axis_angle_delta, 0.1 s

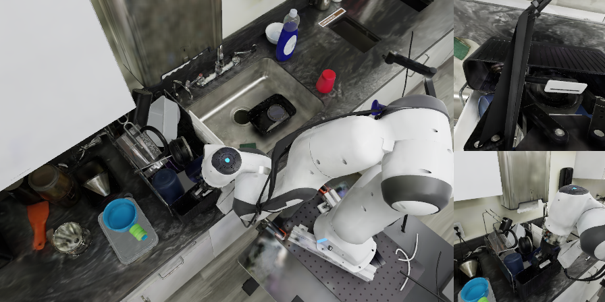R 406 234 326, 28 1 -96, -4 100 0, 77. Camera 69 466 1367, 32 -32 -89, -70 -71 0

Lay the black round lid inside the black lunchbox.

gripper: 3.7
